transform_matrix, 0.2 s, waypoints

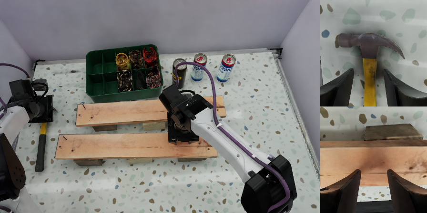R 331 -70 98, 21 -1 -98, 5 -100 2, 41. L 442 474 22, 46 23 -86, 16 -97 -17, 46. Camera 49 -7 872, 47 2 -88, 2 -100 -1
right matrix: 0.976 0.049 0.211 0.331 0.052 -0.999 -0.010 -0.070 0.210 0.021 -0.977 0.098; gripper: 0.041
left matrix: 0.871 0.164 0.462 0.442 0.060 -0.971 0.231 0.474 0.487 -0.173 -0.856 0.022; gripper: 0.046

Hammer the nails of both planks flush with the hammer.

right matrix: 0.978 0.033 0.207 0.330 0.036 -0.999 -0.012 -0.068 0.206 0.019 -0.978 0.087
left gripper: 0.045
